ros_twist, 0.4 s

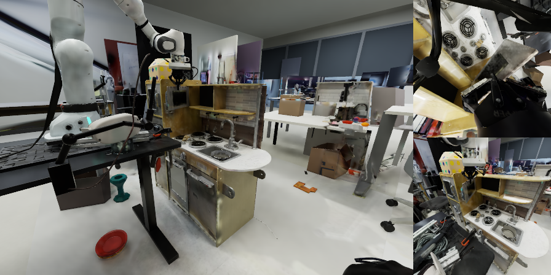R 566 117 395, 11 26 -96, -89 45 2, 1. Camera -49 -955 404, 60 74 -29, 78 -63 0

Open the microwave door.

twist: {linear: {x: -0.017, y: 0.027, z: -0.001}, angular: {x: -0.01, y: 0.01, z: 0.02}}
gripper: {position: 0.000}
